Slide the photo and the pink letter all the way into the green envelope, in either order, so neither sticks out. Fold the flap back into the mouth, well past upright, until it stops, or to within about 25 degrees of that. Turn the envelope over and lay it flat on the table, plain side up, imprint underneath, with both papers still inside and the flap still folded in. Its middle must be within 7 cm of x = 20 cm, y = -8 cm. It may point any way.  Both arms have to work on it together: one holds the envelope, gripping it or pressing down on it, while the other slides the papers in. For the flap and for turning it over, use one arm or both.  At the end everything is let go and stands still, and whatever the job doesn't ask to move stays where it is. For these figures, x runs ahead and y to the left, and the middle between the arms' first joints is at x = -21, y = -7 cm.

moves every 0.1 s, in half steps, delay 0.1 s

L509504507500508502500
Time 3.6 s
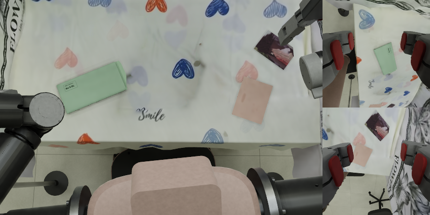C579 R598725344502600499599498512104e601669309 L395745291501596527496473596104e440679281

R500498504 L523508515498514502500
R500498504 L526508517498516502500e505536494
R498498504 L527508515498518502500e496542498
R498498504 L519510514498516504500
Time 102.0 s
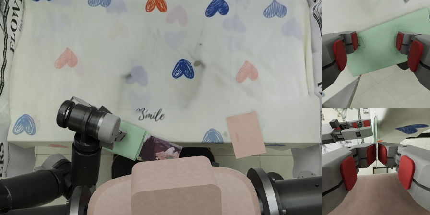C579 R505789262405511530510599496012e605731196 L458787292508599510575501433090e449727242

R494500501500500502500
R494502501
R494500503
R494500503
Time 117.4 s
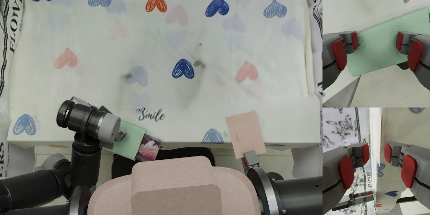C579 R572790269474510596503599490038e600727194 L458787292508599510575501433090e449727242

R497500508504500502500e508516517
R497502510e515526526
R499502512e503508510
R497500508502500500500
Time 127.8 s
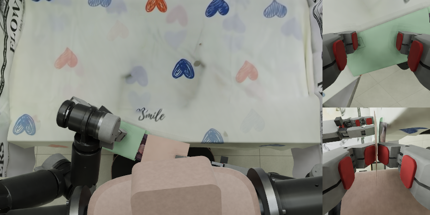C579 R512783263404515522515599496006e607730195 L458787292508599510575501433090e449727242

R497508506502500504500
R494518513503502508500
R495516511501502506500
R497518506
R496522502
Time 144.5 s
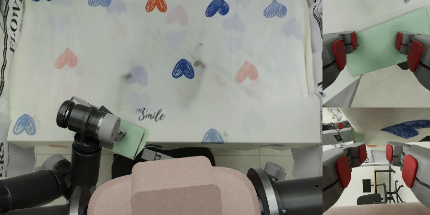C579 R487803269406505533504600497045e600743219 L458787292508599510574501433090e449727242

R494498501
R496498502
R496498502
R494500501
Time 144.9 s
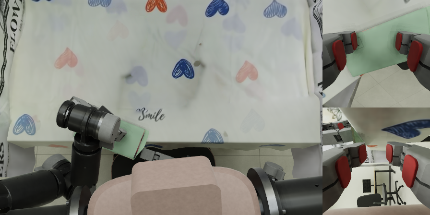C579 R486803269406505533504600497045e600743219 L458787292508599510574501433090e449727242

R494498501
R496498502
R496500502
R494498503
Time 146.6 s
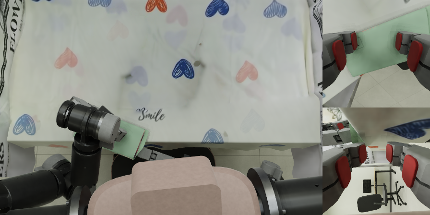C579 R484802270406504533504600498045e600744220 L458787292508599510574501433090e449727242

R500496500
R500496500
R500494500500498498500
R498494498
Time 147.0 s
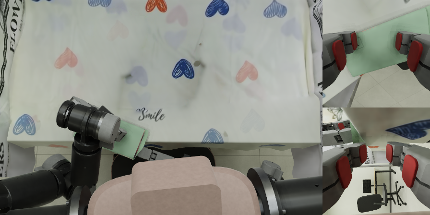C579 R484802270406505533505600497045e600743218 L458787292508599510574501433090e449727242

R498494498
R500496500
R500494500
R500494500
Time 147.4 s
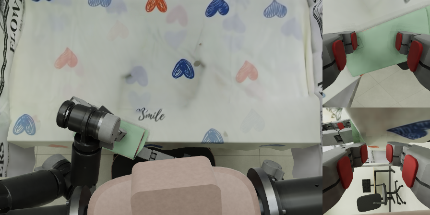C579 R484801270406506533505600497045e601743217 L458787292508599510574501433090e449727242

R500496500
R498496500
R498494500
R500494500
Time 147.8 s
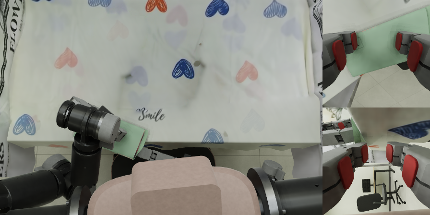C579 R484800270406506533505600497045e602743216 L458787292508599510574501433090e449727242

R500494498
R500494500
R500494500
R500494500
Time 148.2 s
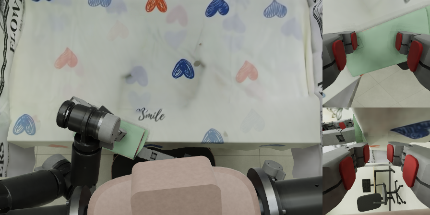C579 R484800270406506533505600497044e602742214 L458787292508599510574501433090e449727242

R500494500
R498494500
hold
R500496500
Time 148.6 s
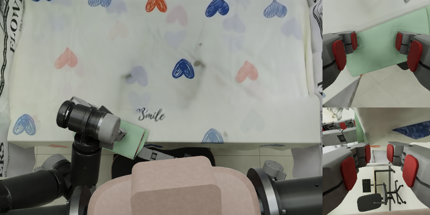C579 R484799270406506533505600497044e603742213 L458787292508599510574501433090e449727242

R498494500
R498494500
R500500500
R500500500
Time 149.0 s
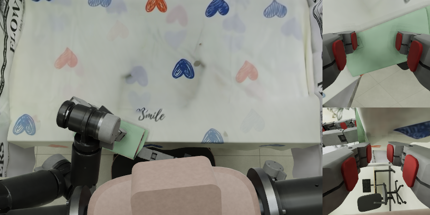C579 R484798270406506533505600497043e603742213 L458787292508599510574501433090e449727242

hold
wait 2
R502498500
R504500498
hold
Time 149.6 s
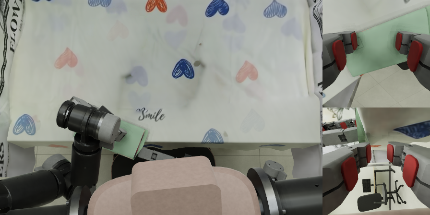C579 R485798270406506533505600497043e603742213 L458787292508599510574501433090e449727242

R504500498
R504498498
R504498498
R504500498
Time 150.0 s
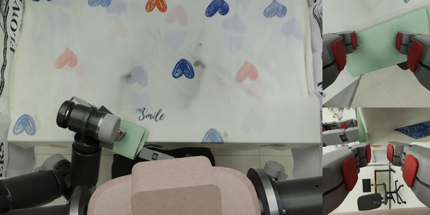C579 R485798270406506533505600497044e604742213 L458787292508599510574501433090e449727242

R504500498
R504498498
R502496500
R500496500
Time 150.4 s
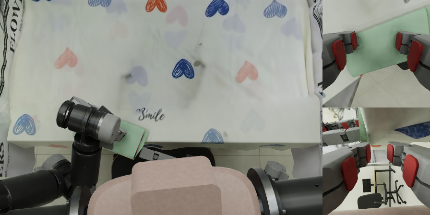C579 R486798269406506533505600497044e604741212 L458787292508599510574501433090e449727242

R500496500
hold
R502498500
R500496500
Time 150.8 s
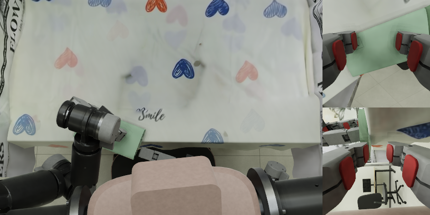C579 R486796270406505533505600498046e604741211 L458787292508599510574501433090e449727242

R500496500
R500496500
hold
R498498500
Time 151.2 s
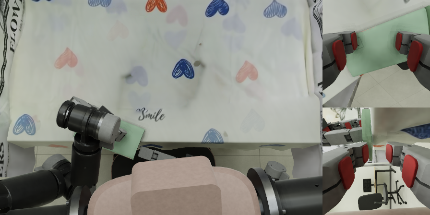C579 R485795270406505533504600498044e604741211 L458787292508599510574501433090e449727242

R496498502
hold
R498498502
hold
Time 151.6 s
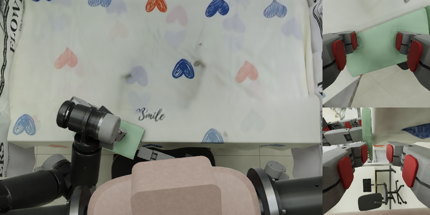C579 R485795270406505532505600498047e604741211 L458787292508599510574501433090e449727242

R498498502
R498498502
R498498500
R498498502
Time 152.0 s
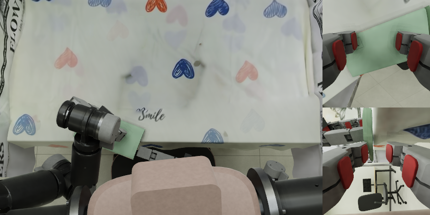C579 R484794270406505532505600498044e604741210 L458787292508599510574501433090e449727242

R496498502
hold
R498500502
R498498502
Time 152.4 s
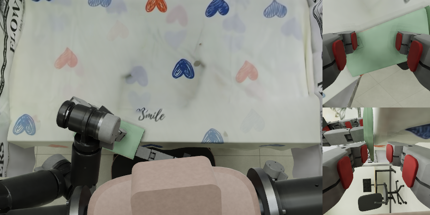C579 R483794270406505532505600498047e604741210 L458787292508599510574501433090e449727242

R496498502
R496498502
hold
R498500502
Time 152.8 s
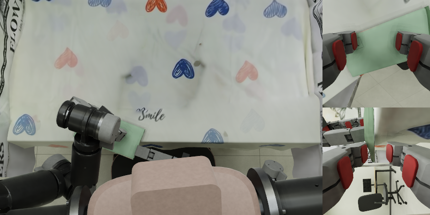C579 R482794270406505532505600498045e604741210 L458787292508599510574501433090e449727242

hold
R496500502
R496500502
R498500502
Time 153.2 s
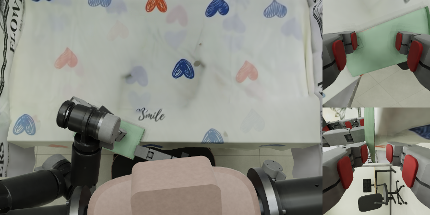C579 R482793271406505532505600498045e603741210 L458787292508599510574501433090e449727242

R496500502
hold
R498500502
hold
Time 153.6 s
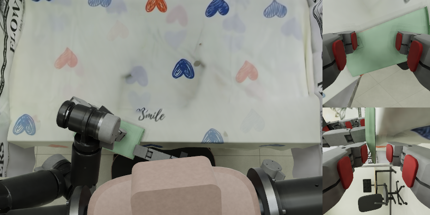C579 R481793271406505533505600498045e603741211 L458787292508599510574501433090e449727242

R498500502
R496500502
R496500502
R496502502
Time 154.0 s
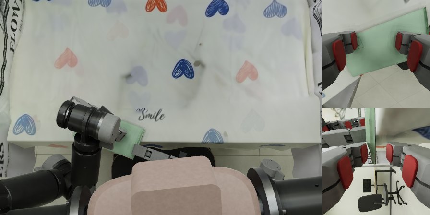C579 R480793271406505533505600498045e602741211 L458787292508599510574501433090e449727242

R496502504
hold
hold
R498500502
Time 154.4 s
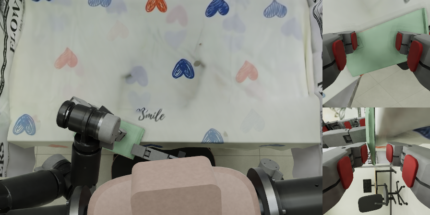C579 R479793272406505533505600498045e602741211 L458787292508599510574501433090e449727242

R496500502
R496500502
R496502502
R496502502
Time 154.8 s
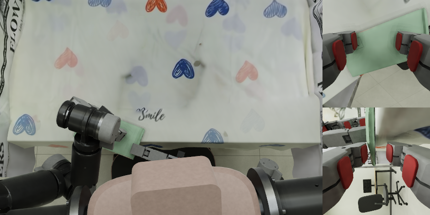C579 R478793272406505532505600497045e601741212 L458787292508599510574501433090e449727242

hold
hold
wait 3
R502494500
R502488500
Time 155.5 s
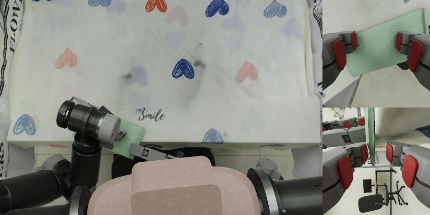C579 R478793272406505533505600498045e601741212 L458787292508599510574501433090e449727242

R506490497500500502496
R513494495
R510496499
R510498497
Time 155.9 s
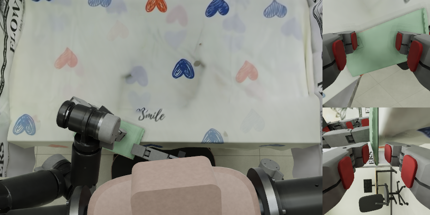C579 R480792272406505533504600497039e603741211 L458787292508599510574501433090e449727242

R510502497
R508504499
R502504500500500500495
R498504500500500500495
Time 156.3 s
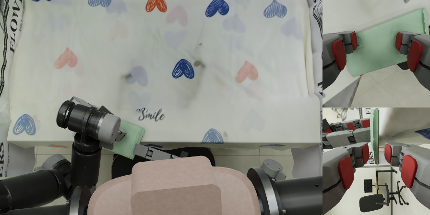C579 R481792272406505533504600497034e603741210 L458787292508599510574501433090e449727242

R496502502
R494500503
R494498503
R494498503500500500495
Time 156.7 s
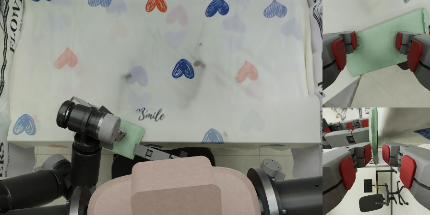C579 R480792272406504533504600497027e603741211 L458787292508599510574501433090e449727242

R494498501
R496498502
R496498502
R496498502
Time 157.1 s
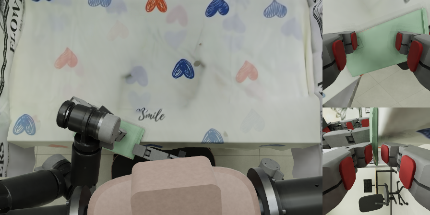C579 R479792272406505532504600498024e602741211 L458787292508599510574501433090e449727242

R496498502500500500496
R496498502500500500495
hold
R496498502
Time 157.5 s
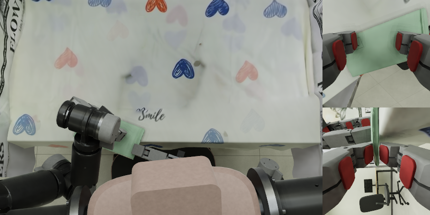C579 R479792272405505532504600497017e602741211 L458787292508599510574501433090e449727242

R496498502
hold
R498500502
R496500502
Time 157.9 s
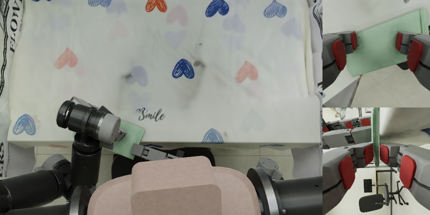C579 R478791272405505532504600497017e602741211 L458787292508599510574501433090e449727242

R496498500500500500495
R498500500500500500495
hold
hold
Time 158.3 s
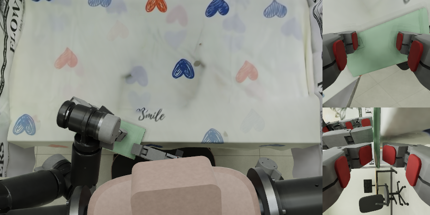C579 R477791273406505532504600497012e601741211 L459787292508599510575501434090e449727242

hold
hold
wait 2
L498488502
L496478504
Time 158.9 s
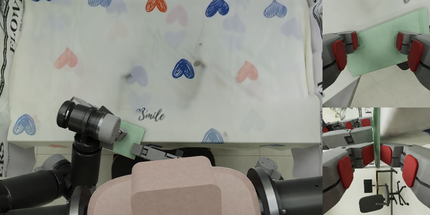C579 R477791273406505532504600497011e601741211 L458787291507599509574501433090e449726242

L498480504
L495480508
L491478511
Re502500500 L493486509e498494514
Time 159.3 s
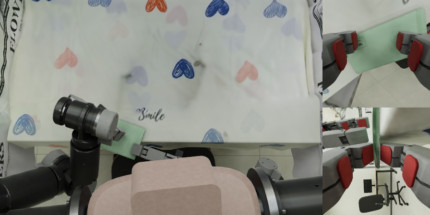C579 R477791273406505532504600497011e601741211 L457782293507599509574501433090e450724246

L493488509
L489482511
L489478513
L493484511
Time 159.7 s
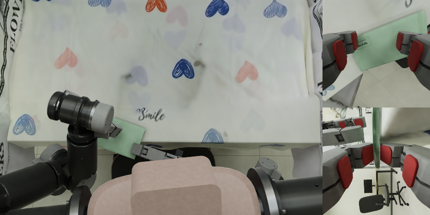C579 R477791273406505533504600497011e602741211 L455779295507599509575501434090e450722250

R504494500 L489488513
R506488501 L484488514
R506486499 L484486518
R506486499 L482486518e508482515
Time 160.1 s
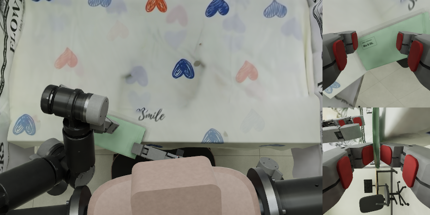C579 R478789273406504533504600497011e603741210 L452776298508599509575501433090e449719254

R506486499 L482486518e511480513
R506488497 L486486517
R506488497 L486486517
R508490499 L484488516
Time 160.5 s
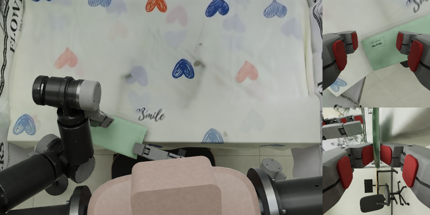C579 R479786273406504533504600497011e605740208 L449773302507599509575501434090e449716257

R510494497500502500500 L482490518
R512494497 L480492520
R512494497500502500500 L480492518
R513494495500504500500 L482490518e505482513
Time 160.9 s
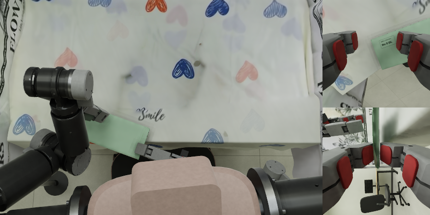C579 R482785273406504534504600497011e607738205 L444771306507599509575501434090e448714262

R513494495 L482490518e507480513
R510494497 L486492515
R514494498500504500500 L482494518
R519496496 L480494518
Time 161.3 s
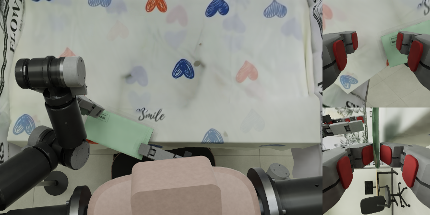C579 R485783272407505536504600497011e608737203 L441769309507599509575501434090e447711265

R521496494500504500500 L480494518
R521496496 L480494520
R519498496498504500500 L480492518e501482512
R515498496 L487494513e507484507
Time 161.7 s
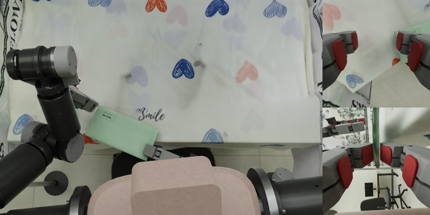C579 R489782271408505539504600497011e609734199 L436768314507599509575501433090e445709268

R517496496500502500500 L498498504
R523494496502504498500
R527494493500506498500
R527494493
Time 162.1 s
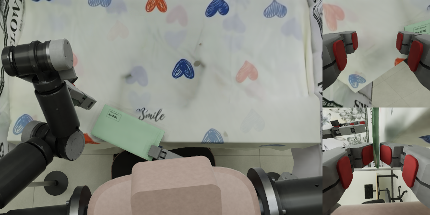C579 R493781270409505542504600497011e611731196 L436768314507599509575501433090e445708269

R527496495500504500500
R527494495500506500500
R525494493
R525496493500504500500
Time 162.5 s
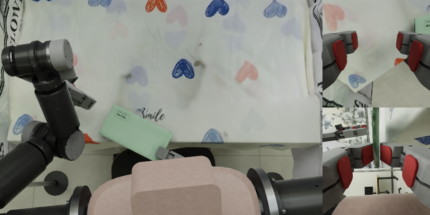C579 R499780269411505544504600497011e612728193 L436768314507599509575501433090e445708269

R527496495500506500500
R527496497
R527496497500504500500
R527496497500506500500
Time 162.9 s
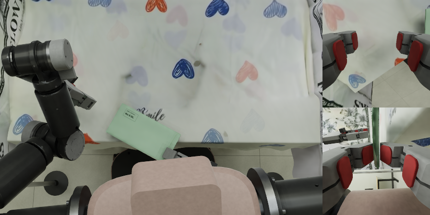C579 R505778268412505548504600497011e613725190 L436768314507599509575501433090e445708269

R528498497500508500500
R528500499500510500500
R526500501498510500500
R526500501498510500500e503486490
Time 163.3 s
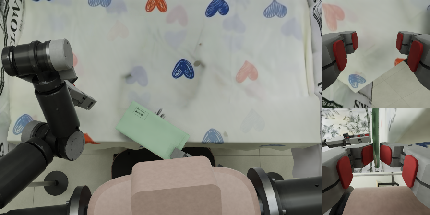C579 R511778268416505554504600497011e612722187 L436768314507599509575501433090e445708269

R516500500e506494497
R516502498500504500500
R524500501500508500500
R528502503500510500500
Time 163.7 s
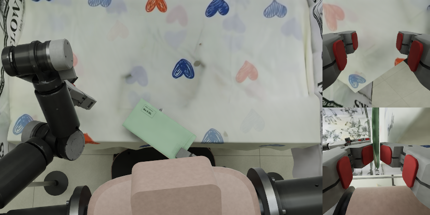C579 R516778269419505558503600497011e612720186 L436768314507599509575501433090e445708269

R528502503500510500500
R518502502
R516500502500506500500
R524500503500508500500
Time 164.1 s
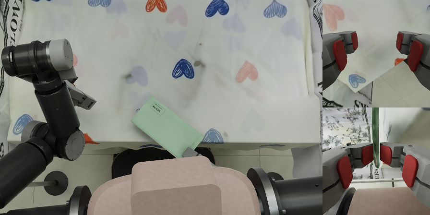C579 R520778269422504563503600497011e610718184 L436768314507599509575501433090e445708269

R528502503498510500500
R528500503500510500500
R518500500
R518502502500506500500
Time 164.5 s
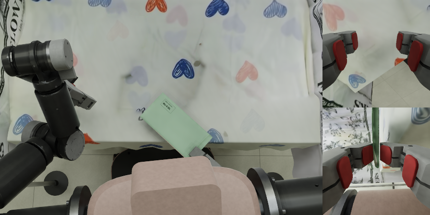C579 R526778270426505567503600496011e609717183 L436768314507599509575501433090e445708269

R524500503500508500500
R526500503500510500500
R526502501500510500500
R518502502
